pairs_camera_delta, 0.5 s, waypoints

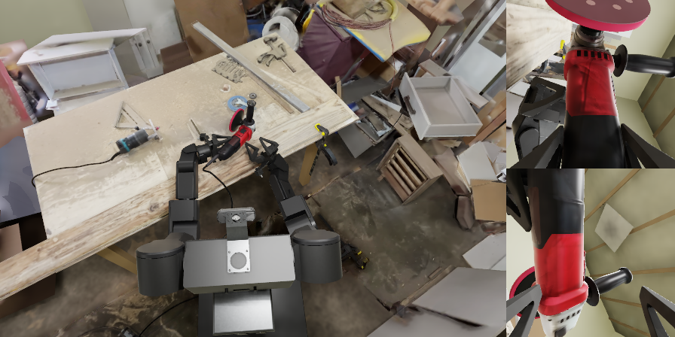R 5 -109 1263, -67 -64 -38, 60 -16 -78, 96. L -98 -104 1248, 92 -32 23, -6 -70 -71, 53. Camera 1214, -2 -49 -87

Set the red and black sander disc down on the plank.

R: position x=-11 y=-5 z=-3 rotation rx=+0.4 ry=-0.4 rz=-0.6 grip=+1 | L: position x=+1 y=-24 z=-41 rotation rx=+6.6 ry=+1.5 rz=-0.2 grip=-41
